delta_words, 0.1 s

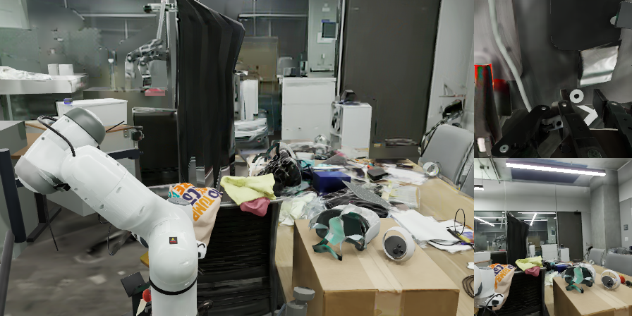R -193 808 1236, -4 100 2, -70 -4 72, 29. Camera 878, 0 26 97, 100 0 0

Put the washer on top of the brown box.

R right 5 down 5 away 3 tipright 1 open 1
